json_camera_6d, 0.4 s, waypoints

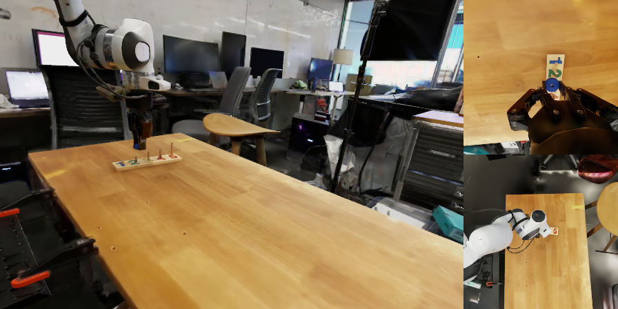R -284 -31 839, -8 95 31, -61 -30 73, 38. Camera 334, 8 -95 -32
{"arm": {"position": [-0.284, -0.031, 0.839], "rotation": [-0.786, 0.129, -0.605, -0.613, -0.296, 0.733], "gripper": 0.038}}

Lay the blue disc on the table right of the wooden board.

{"arm": {"position": [-0.139, 0.007, 0.753], "rotation": [-0.785, 0.133, -0.605, -0.614, -0.293, 0.733], "gripper": 0.000}}
